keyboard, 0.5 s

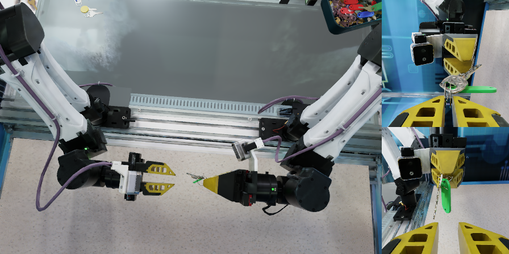R -46 550 -3, 100 1 -8, -8 2 -100, 15. L 36 522 -13, -100 2 8, 2 100 3, 5. Camera 752, 0 98 20, 100 0 0

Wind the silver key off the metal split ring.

R> x1 L> x5
